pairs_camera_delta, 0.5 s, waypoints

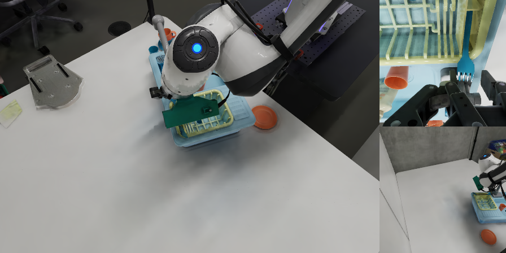R -54 -101 639, -18 3 98, -95 24 -18, 37. Camera 657, 1 -46 -89

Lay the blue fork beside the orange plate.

position x=-1 y=-1 z=+15 rotation rx=-0.4 ry=-0.2 rz=-0.1 grip=-1
